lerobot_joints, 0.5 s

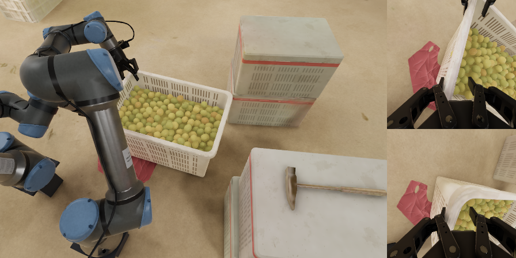R joints -53 -129 -67 -96 73 22, 571 137 280, -1 -47 -88, 51 -76 40, 57. L joints -98 -65 -154 -21 82 -37, 355 76 287, 50 -11 -86, 53 -75 40, 57. Camera 42 -585 1073, 48 32 -82, 56 -83 0
{"right_j1.pos": -53.2, "right_j2.pos": -128.8, "right_j3.pos": -67.3, "right_j4.pos": -96.1, "right_j5.pos": 73.0, "right_j6.pos": 21.8, "right_grip.pos": 65, "left_j1.pos": -97.9, "left_j2.pos": -65.2, "left_j3.pos": -154.2, "left_j4.pos": -21.2, "left_j5.pos": 81.5, "left_j6.pos": -36.8, "left_grip.pos": 65}

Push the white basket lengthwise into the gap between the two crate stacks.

{"right_j1.pos": -53.6, "right_j2.pos": -128.1, "right_j3.pos": -67.5, "right_j4.pos": -96.3, "right_j5.pos": 72.5, "right_j6.pos": 21.6, "right_grip.pos": 64, "left_j1.pos": -98.7, "left_j2.pos": -65.3, "left_j3.pos": -153.8, "left_j4.pos": -20.7, "left_j5.pos": 81.2, "left_j6.pos": -37.5, "left_grip.pos": 64}
